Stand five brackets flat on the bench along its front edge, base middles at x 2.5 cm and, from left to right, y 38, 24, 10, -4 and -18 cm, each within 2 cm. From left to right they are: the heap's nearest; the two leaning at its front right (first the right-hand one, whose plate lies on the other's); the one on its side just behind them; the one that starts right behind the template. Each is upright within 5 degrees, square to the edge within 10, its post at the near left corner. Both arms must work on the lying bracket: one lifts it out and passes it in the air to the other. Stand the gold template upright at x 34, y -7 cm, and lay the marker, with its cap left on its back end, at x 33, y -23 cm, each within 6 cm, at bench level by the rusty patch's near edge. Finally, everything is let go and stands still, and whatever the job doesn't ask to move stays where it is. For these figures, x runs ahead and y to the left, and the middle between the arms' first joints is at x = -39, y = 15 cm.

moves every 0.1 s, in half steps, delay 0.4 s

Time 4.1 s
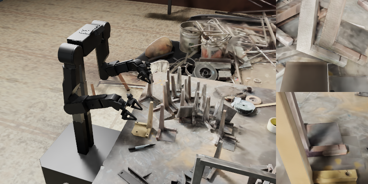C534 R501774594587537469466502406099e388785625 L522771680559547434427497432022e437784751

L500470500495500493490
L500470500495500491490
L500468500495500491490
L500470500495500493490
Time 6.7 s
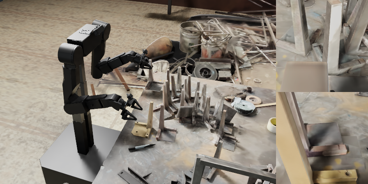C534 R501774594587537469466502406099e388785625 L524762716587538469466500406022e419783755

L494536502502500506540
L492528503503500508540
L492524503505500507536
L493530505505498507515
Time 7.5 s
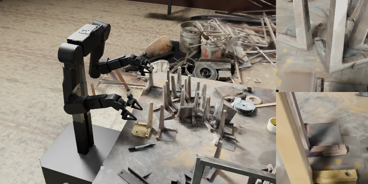C534 R501774594587537469466502406099e388785625 L525768717588537470468500405062e415782755

L494518502502500506500
L496510501
L500504500
hold
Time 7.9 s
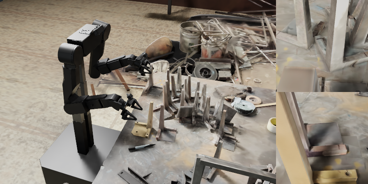C534 R501774594587537469466502406099e388785625 L524770717587538470468500405063e415783755

hold
hold
R489506470500488506481 L477488508
R479512442500476513481 L454476514
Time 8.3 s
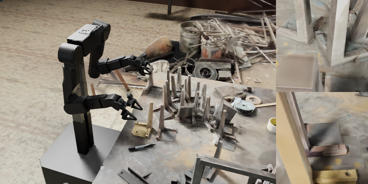C534 R501774594587537469466502406099e388785624 L524771717587540471468500405063e414782755

R462518388490474519460 L447446517
R463520377492470520468 L456420520
R463524379494468524474 L472412516499498492500
R464526377494468524493 L478418514500500489500
R464526377494470524500 L486440509499500492500
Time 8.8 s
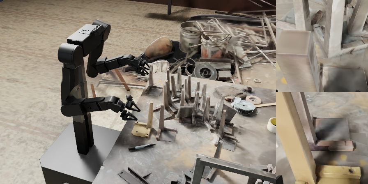C534 R499775591590541483480503402072e384781614 L518771718585543470467500406063e410781756

R464528377496472525500 L491452510500500494500
R471524396499476520500 L498470505
R475526411498482518500 L504476505502498493500
R482524443501488515500 L506482504500498494500
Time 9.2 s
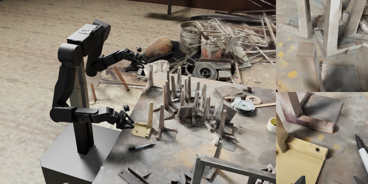C534 R492779572585553508509500400040e377766586 L512759721585543470468499405063e408780758

R488516455501494510500 L505482502
R496506476 L503484501
R497502486 L503484501
R498500494 L503486501
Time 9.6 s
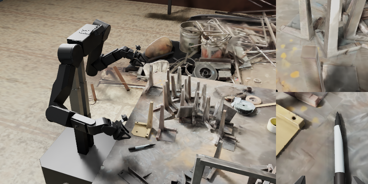C534 R486782555575562522528499404040e379752570 L510757721585543471468500405063e408780759

R498500494 L503492501
R498500494 L503496501
R498500494
R499498496
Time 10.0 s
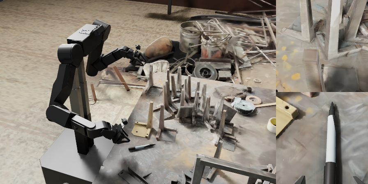C534 R486783552573564524530501405040e381749567 L511755721586542471468500405063e409780759

hold
hold
hold
R525522506
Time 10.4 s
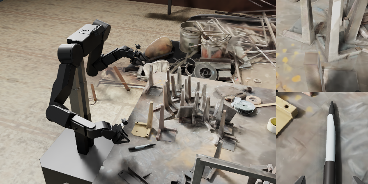C534 R485784551573564524530501405040e381749567 L511755721586541471468500405063e409780759

R549548512500502500500
R566564523504504499500
R567576540506504500500
R554566534507504502500
R544550522
R531542515
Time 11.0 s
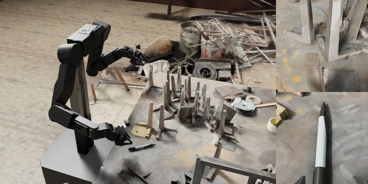C534 R491787550573565521529498404040e386750567 L511755722587541471468500405063e409780759

R523540517
R517538519
R517532519
R512520517
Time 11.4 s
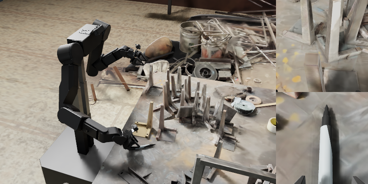C534 R500798554574564521527499404040e395755571 L511755722587541471468500405063e409780759

R507512514
R507508514502500499460
R507508514502500499460
R506508517502498499476
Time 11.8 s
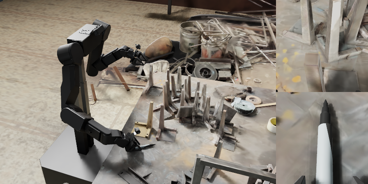C534 R503803554573565521527500404040e399756571 L511755722587541471468500405063e409780759

R506508517502498499486
R505508515502500499487
R503508514503500501487
R501478510
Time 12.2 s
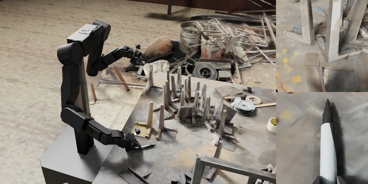C534 R503803554574565520527500404014e399756571 L511755722587541471468500405063e409780759

R501450508
R501444502
R501444496495498493490
R496468489
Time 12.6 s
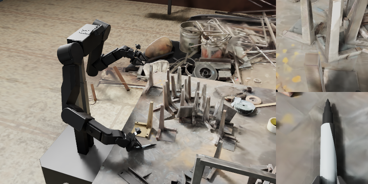C534 R504803555573565521526501404014e400757572 L511755722587541471468500405063e409780759

R494482489
R491490486
R491490486
R491490486
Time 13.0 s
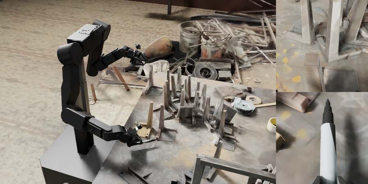C534 R505796558573564523528502404014e399757572 L511755722587541471468500405063e409780759

R491490486
R493490486
R496492489
R499496496
hold
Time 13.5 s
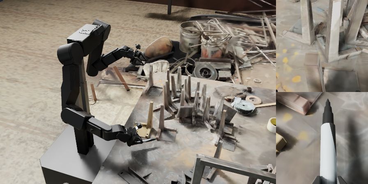C534 R505796558573564523528502404014e399757572 L511755722587541471468500405063e409780759

hold
hold
hold
R535502485500518500490
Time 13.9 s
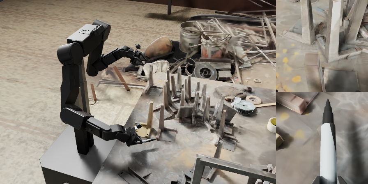C534 R504795557574564522528501404014e399757572 L511755722587541471468500405063e409780759

R568502471500536500490
R605498479503544497490
R628496488504550494490
R624500483507552495490
R616502480508552497490
R600504483506544498490
R587506494506532498490
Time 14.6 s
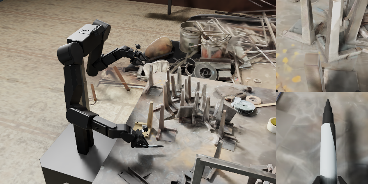C534 R516795548576565497498498400014e408759576 L511755722587541471468500405063e409780759

R563514499503524503490
R548518504504518505490
R536528511503510503490
R529538515503504501490
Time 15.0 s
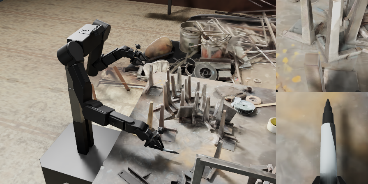C534 R536794540572563471463500407014e429760584 L511755722587541471468500405063e409780759

R517544517
R511544519
R513534519
R516528520
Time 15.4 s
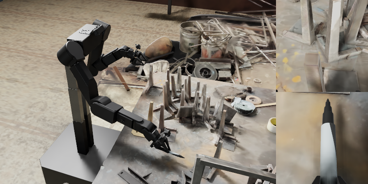C534 R543796537567563462450501413014e439756586 L511755722587541471468500405063e409780759

R518514521501496502535
R515512524501496504535
R516510526501494504528
R517506524501494502508
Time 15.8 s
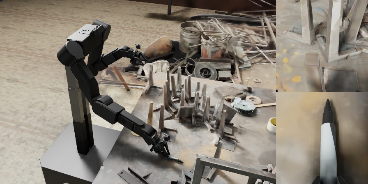C534 R542803537566564461448501414014e442755587 L511755722587541471468500405063e409780759

R516504522
R514504521
R511504519
R509504514
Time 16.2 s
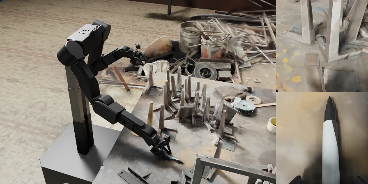C534 R543804537566564461449501414047e443754587 L511755722587541471468500405063e409780759

R505502509
R503504508
R502502506
R502502506
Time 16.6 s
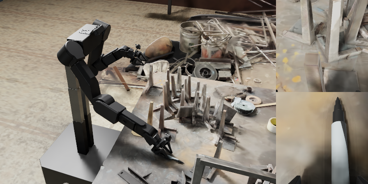C534 R544804538566564462450501414048e443754587 L511755722587541471468500405063e409780759

R501502504
R501502504
R501502504
hold
R493484509
R486464514500496500500
R484444521496476495500
R482428515496462495500
R476420494492456494500
